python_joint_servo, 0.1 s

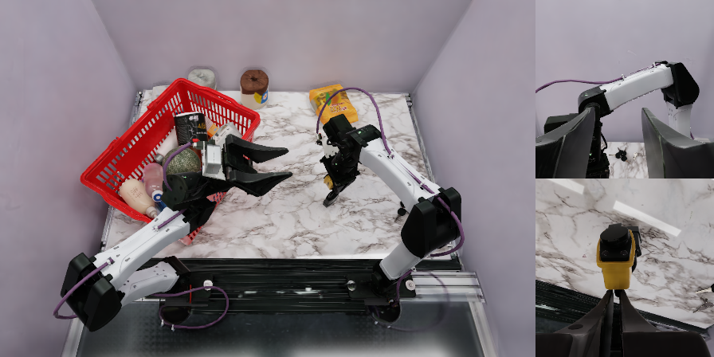R joints 25 95 82 -68 0 -1, 271 -176 135, 13 7 -99, 44 -90 0, 7. L joints -41 60 44 60 36 -25, 165 17 451, 6 -83 55, -99 -12 -6, 48. Camera -151 56 973, 47 -2 -88, 0 -100 2
right.servo_j([0.431, 1.658, 1.432, -1.189, 0.000, -0.022])
right.gripper.move(0.007)
left.servo_j([-0.713, 1.054, 0.768, 1.046, 0.623, -0.433])
left.gripper.move(0.048)

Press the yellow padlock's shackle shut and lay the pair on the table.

right.servo_j([0.437, 1.778, 1.465, -1.178, 0.014, -0.017])
right.gripper.move(0.000)
